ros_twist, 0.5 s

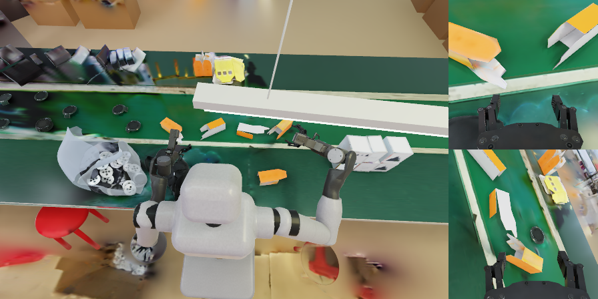R 447 -335 258, 70 55 -45, 67 -31 67, 72. L 466 227 85, 80 -12 -58, -16 -99 -1, 72. Camera -158 -42 1140, 49 3 -87, 5 -100 0

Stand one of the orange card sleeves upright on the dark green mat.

right_twist: {linear: {x: 0.092, y: -0.114, z: 0.056}, angular: {x: -1.20, y: -0.13, z: 0.11}}
right_gripper: {position: 0.072}
left_twist: {linear: {x: 0.000, y: 0.000, z: 0.000}, angular: {x: 0.00, y: 0.00, z: 0.00}}
left_gripper: {position: 0.072}
